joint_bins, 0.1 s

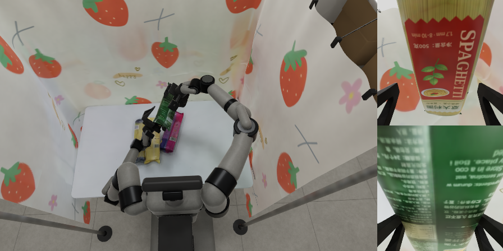R joints -86 31 -73 -72 4 -39 -53, 498 28 326, 7 53 -84, 34 78 52, 74. L joints 5 32 -15 -110 -7 -56 -3, 434 75 313, 40 -63 66, -33 -78 -54, 90. Camera -169 -46 1279, 48 -1 -88, -3 -100 0

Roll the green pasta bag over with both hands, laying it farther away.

128 128 128 128 128 128 128 170 128 127 128 128 128 128 128 253
